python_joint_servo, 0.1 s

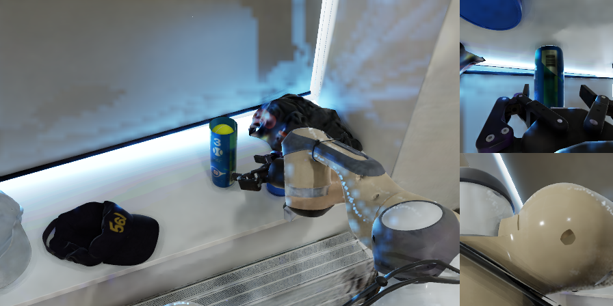R joints -93 74 65 -112 17 159 -111, 643 -251 98, 74 53 -41, -58 82 1, 88. Camera -185 1 907, 73 -19 -66, -25 -97 0
arm.servo_j([-1.630, 1.298, 1.128, -1.951, 0.290, 2.779, -1.943])
arm.gripper.move(0.088)

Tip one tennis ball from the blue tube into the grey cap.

arm.servo_j([-1.579, 1.310, 1.120, -1.911, 0.296, 2.817, -1.919])
